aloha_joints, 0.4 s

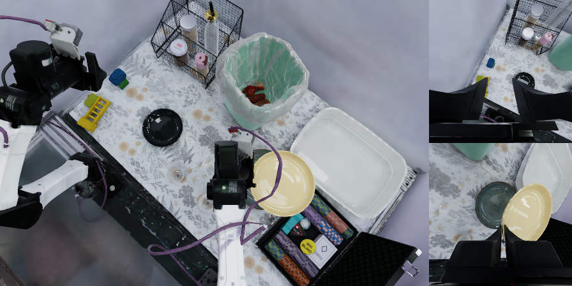R joints 42 98 84 -50 28 0, 336 -110 168, 61 -10 -79, 43 -79 43, 5. L joints 24 56 72 -51 1 -1, 247 411 301, 75 33 -57, 40 -91 1, 59. Camera 188 -95 963, 18 16 -97, 66 -75 0
[0.415, 0.983, 1.263, -0.899, 0.010, -0.012, 0.64, 0.737, 1.716, 1.472, -0.868, 0.493, 0.007, 0.05]

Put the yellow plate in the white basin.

[0.415, 0.983, 1.263, -0.899, 0.010, -0.012, 0.65, 0.569, 1.748, 1.546, -0.853, 0.471, -0.089, 0.00]
